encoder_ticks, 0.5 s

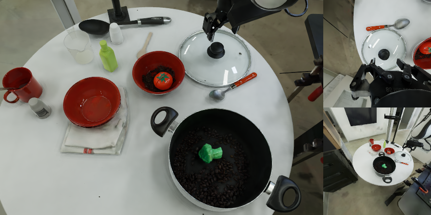R joints -27 33 -2 -133 -2 166 38, 441 -242 110, -1 0 -100, 90 44 -1, 78. Camera 580 302 667, 5 -46 -89, -100 -7 -2
1743,2427,2025,536,2024,3942,2479,78

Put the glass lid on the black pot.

1741,2445,2026,553,2034,3944,2465,78
